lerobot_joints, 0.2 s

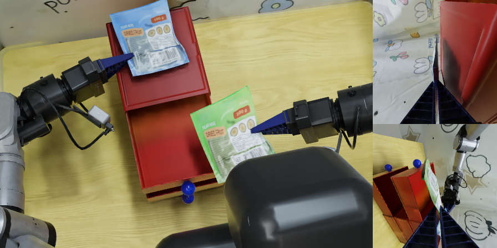R joints -64 -98 83 -128 -1 -34 -112, 262 -74 306, 0 94 -35, 15 34 93, 8. L joints -40 49 -31 -55 -26 -69 108, 489 136 250, 27 -96 -6, 1 6 -100, 6. Camera 48 109 1266, 26 -6 -96, -21 -98 0
{"right_j1.pos": -63.8, "right_j2.pos": -98.0, "right_j3.pos": 83.0, "right_j4.pos": -127.9, "right_j5.pos": -1.5, "right_j6.pos": -34.4, "right_j7.pos": -112.0, "right_grip.pos": 8, "left_j1.pos": -40.1, "left_j2.pos": 49.0, "left_j3.pos": -30.9, "left_j4.pos": -54.9, "left_j5.pos": -26.3, "left_j6.pos": -68.5, "left_j7.pos": 108.2, "left_grip.pos": 6}

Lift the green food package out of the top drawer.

{"right_j1.pos": -64.0, "right_j2.pos": -102.8, "right_j3.pos": 83.5, "right_j4.pos": -124.7, "right_j5.pos": 0.5, "right_j6.pos": -41.8, "right_j7.pos": -112.5, "right_grip.pos": 0, "left_j1.pos": -39.6, "left_j2.pos": 49.2, "left_j3.pos": -31.6, "left_j4.pos": -55.2, "left_j5.pos": -27.0, "left_j6.pos": -68.0, "left_j7.pos": 107.9, "left_grip.pos": 0}
